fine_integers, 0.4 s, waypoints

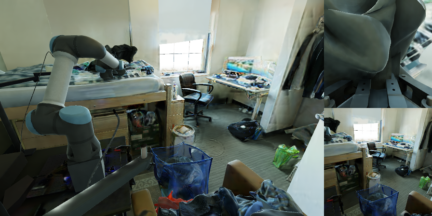R 904 -192 1253, 87 -12 -47, -37 -80 -47, 14. Camera -711 -129 1434, 85 -35 -39, -38 -93 0
90365,-19247,125331,-23708,8666,-14801,1441

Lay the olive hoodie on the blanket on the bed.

90361,-19185,125631,-23675,8623,-14862,11
